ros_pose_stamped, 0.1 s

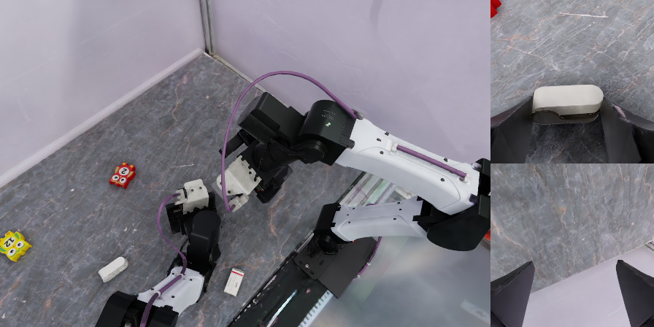R 227 -255 216, 47 19 -86, 87 2 48, 84. L 325 -119 28, 88 -37 -30, -42 -90 -12, 64. Camera -1 8 805, 34 -36 -87, -72 -70 1
right_pose: {position: {x: 0.2266, y: -0.2545, z: 0.2160}, orientation: {x: 0.657, y: 0.706, z: 0.240, w: 0.111}}
right_gripper: {position: 0.0843}
left_pose: {position: {x: 0.3253, y: -0.1186, z: 0.0275}, orientation: {x: 0.780, y: -0.206, z: 0.585, w: 0.080}}
left_gripper: {position: 0.0643}

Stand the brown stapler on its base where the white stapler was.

right_pose: {position: {x: 0.2265, y: -0.2543, z: 0.2159}, orientation: {x: 0.657, y: 0.706, z: 0.240, w: 0.111}}
right_gripper: {position: 0.0846}
left_pose: {position: {x: 0.3268, y: -0.1469, z: 0.0469}, orientation: {x: 0.754, y: -0.141, z: 0.632, w: 0.111}}
left_gripper: {position: 0.0540}
